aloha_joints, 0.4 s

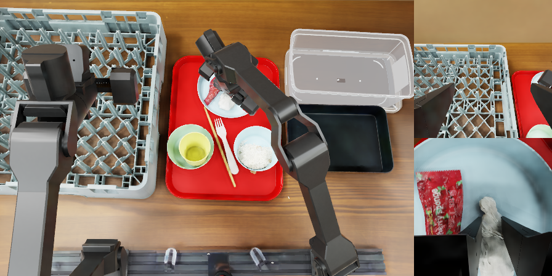R joints 29 140 115 -60 15 70, 450 -46 21, 20 -17 -96, -67 -75 -1, 17. L joints 0 69 75 -43 0 0, 354 245 312, 80 -1 -60, -1 -100 0, 86. Camera 26 32 900, 31 0 -95, 0 -100 0
[-0.006, 1.202, 1.310, -0.753, 0.008, 0.001, 1.00, 0.514, 2.435, 2.014, -1.051, 0.258, 1.226, 0.20]

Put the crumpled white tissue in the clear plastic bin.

[-0.006, 1.202, 1.310, -0.753, 0.008, 0.000, 1.00, 0.514, 2.407, 2.079, -1.148, 0.257, 1.226, 0.12]
